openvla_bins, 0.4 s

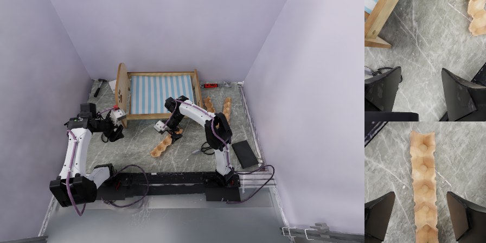R -86 91 954, -52 80 30, -73 -60 31, 81. L -326 49 875, 52 3 85, 59 71 -39, 65. Camera 974, 6 -51 -86

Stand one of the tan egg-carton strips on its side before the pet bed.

129 135 140 141 117 128 211 128 128 128 128 128 128 190
